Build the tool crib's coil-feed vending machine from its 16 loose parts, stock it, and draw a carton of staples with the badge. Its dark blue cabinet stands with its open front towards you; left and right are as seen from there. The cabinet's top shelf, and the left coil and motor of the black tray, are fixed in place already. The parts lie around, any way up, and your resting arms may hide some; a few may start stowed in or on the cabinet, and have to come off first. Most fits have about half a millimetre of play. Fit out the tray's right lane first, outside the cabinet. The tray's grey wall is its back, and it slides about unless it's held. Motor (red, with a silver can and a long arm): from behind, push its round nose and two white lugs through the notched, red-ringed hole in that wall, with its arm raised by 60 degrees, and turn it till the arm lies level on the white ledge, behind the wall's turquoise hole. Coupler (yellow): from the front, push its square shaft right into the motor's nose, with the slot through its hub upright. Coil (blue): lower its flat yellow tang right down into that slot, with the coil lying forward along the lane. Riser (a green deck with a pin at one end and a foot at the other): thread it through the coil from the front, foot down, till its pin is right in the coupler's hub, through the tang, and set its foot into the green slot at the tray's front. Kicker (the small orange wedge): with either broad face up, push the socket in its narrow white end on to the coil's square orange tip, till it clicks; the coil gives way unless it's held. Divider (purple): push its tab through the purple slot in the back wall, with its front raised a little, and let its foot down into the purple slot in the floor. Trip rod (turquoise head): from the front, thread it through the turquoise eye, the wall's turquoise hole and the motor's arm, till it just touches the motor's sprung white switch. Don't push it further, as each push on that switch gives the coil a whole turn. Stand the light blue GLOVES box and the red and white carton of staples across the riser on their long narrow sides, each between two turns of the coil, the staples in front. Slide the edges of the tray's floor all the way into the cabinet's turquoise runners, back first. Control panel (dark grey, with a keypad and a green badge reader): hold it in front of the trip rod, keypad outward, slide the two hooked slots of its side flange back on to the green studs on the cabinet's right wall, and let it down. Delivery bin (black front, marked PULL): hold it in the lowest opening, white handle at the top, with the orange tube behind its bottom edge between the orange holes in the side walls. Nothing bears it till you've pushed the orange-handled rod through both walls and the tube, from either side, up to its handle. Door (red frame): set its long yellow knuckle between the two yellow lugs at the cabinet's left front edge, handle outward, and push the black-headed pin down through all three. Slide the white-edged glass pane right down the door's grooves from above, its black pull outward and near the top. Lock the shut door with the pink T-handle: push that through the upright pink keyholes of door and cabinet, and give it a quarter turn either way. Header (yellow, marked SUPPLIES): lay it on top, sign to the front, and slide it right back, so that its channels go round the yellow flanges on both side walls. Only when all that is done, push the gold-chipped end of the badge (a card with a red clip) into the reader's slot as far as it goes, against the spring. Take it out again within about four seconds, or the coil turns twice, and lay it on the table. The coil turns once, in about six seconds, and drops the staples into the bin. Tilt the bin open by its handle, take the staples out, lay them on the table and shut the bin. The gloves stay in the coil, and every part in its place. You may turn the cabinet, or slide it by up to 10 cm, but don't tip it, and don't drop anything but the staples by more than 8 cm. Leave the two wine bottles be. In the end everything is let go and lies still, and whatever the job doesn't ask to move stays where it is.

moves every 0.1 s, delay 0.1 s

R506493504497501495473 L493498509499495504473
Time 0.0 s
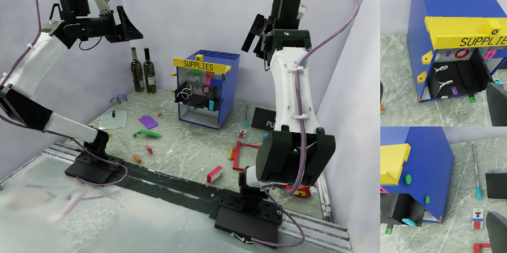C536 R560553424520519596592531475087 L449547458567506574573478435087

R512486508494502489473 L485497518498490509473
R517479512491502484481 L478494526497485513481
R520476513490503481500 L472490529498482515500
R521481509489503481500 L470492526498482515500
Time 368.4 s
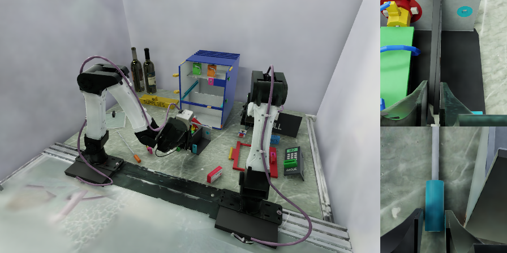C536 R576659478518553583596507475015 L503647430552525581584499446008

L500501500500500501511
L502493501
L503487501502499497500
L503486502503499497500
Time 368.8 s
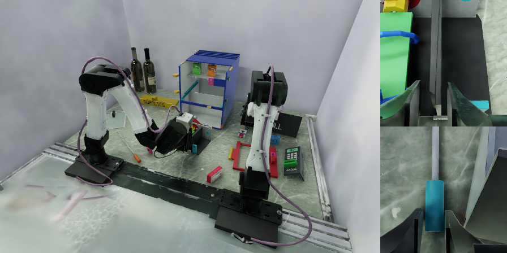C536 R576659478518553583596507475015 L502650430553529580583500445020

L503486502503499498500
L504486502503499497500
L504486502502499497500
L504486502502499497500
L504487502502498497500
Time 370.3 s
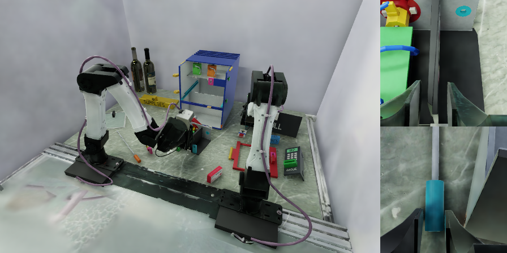C536 R576659478518553583596507475015 L503646430553526581584500445020

L499502500
L500502499
hold
hold
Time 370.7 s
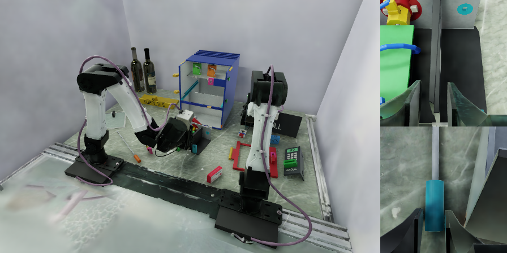C536 R576659478518553583596507475015 L503647430552526581584500445020

hold
hold
R500487500 L495496491
R500474500 L489492482
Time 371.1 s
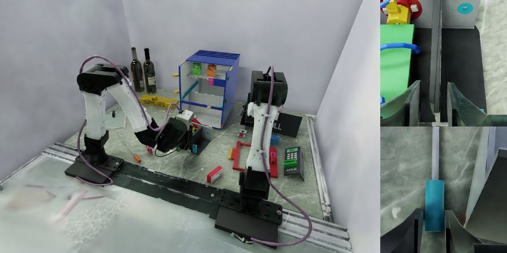C536 R576659478518553583596507475015 L502647430552527581584500446020

R496460499504500504490 L485487480500500499500
R493448501509501507490 L482486482
R492440504514502509490 L479489490500498500500
R489441502516502511490 L476490506498495499500
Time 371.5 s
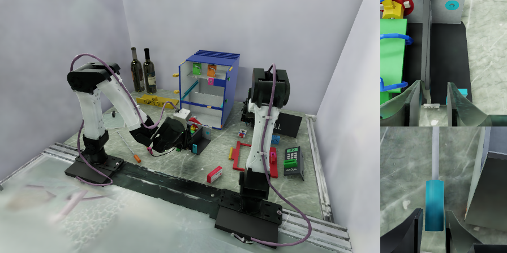C536 R574651476517552583596510474015 L501642424555526579582496444020

R486444500516502513490 L475489518496493497500
R485446498515501514490 L473487528494491495500
R488457501513501511490 L477495526495492498500
R486456499513500512490 L479499527495492498500
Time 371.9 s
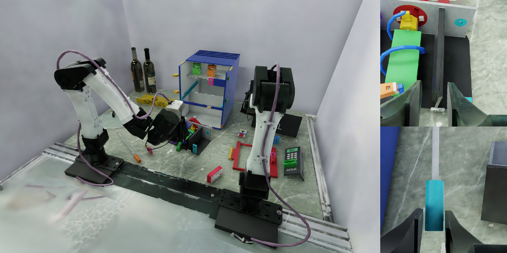C536 R571637475515543589594523474015 L497634427553525581585486449020

R484455497513500512490 L480502526494492499500
R481450494514499514490 L478500532493491497500
R485455497513499511490 L480501525494493498500
R485453496514498512490 L481500525494493497526
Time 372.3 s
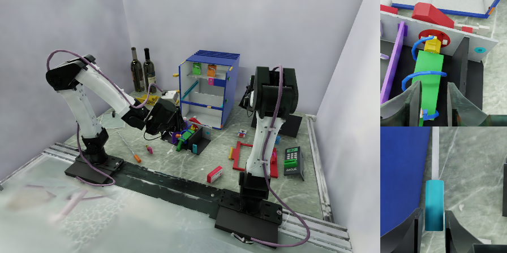C536 R567626472511536593591535476015 L492629437546526585588477459020

R484457493513498513490 L481503524493492498526
R480454489514497514490 L478502531493490498519
R484458493513498511490 L482503524494492499500
R483455491513497512490 L486497524494492497500
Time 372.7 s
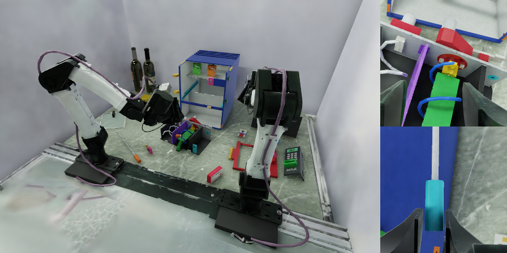C536 R562616469507528596586547480015 L487626445538528588590469470046

R483456489513497513490 L488493526493491496500
R482457486513496514490 L488488532493489494500
R478451481515495516490 L485479540493486491500
R475447478516494517490 L482475543492484489500
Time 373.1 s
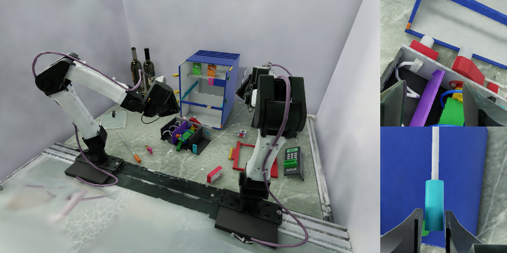C536 R557606464502519598580558487015 L482622455530530591591462483046

R472447475516493519490 L477471546492483487500
R470446473516492519490 L474469546491482486500
R468454474513490519490 L475472537492485487500
R466463475510489518490 L479474530492488488500
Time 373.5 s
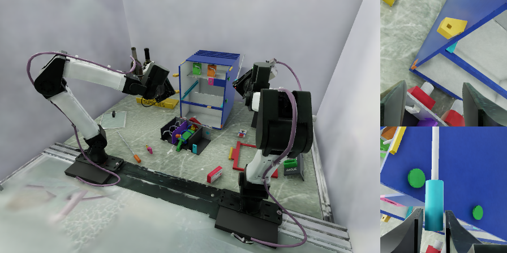C536 R550593455495506600570571499015 L475610470515532594585448504046

R470474481507490516490 L485483519494493491500
R467484482503488515490 L494480511494497490500
R464490482500487516490 L501475506495499489500
R467492484499488514490 L505474503496501489500
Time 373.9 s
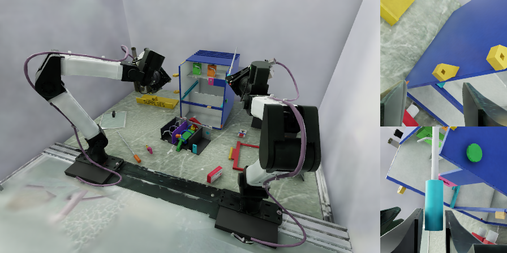C536 R540586448484499599558581510015 L471601477510534593577438514046

R466494482498487514490 L513472497495503489500
R467495481497487514490 L518475492493506490500
R468497482497488513490 L523477489492507491500
R468497480496487514490 L527483480490509493500
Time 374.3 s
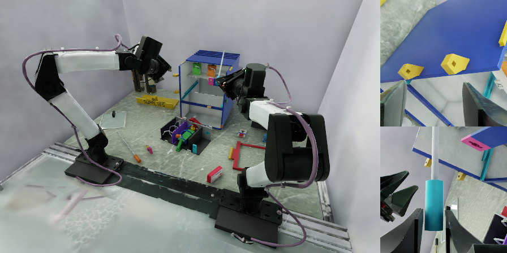C536 R529586442472499596545588514015 L473588477516534593568428515046

R469497480495487514490 L532496471487512496500
R470497480495487514490 L533503465486514498500
R471497479494487513490 L528512461486514500500
R472498479494488513490 L523519457487513502500
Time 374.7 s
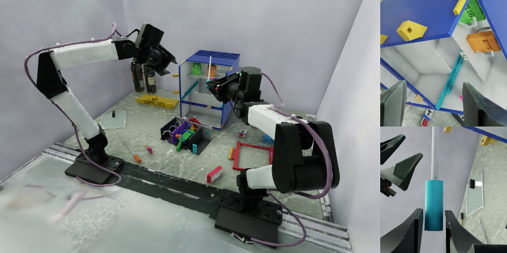C536 R519587436460500592532594514015 L481580470529539588562423514046

R473498478493488513490 L521525454487513504500
R481497485495491510490 L515521466491510504500
R480497483494491510490 L509513481494506502500
R480497482494490511490 L504508493497502501500
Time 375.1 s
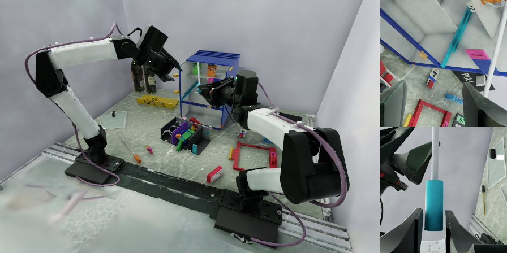C536 R512588429450502587521597510015 L486584458538548579565425514046

R478498479493489511490 L504506497
R484497485495492509490 L503505498
R488496488496494508490 L503505498
R489497490496495507490 L503505498
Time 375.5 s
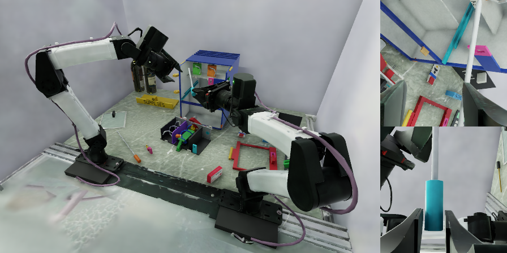C536 R506589423442503582511599505015 L486585457538549579565425515046

R490497490496494506490 L503505498
R491496491497495506490 L503505499
R493495493498496505490 L503505499
R492496493498496505490 L502505499
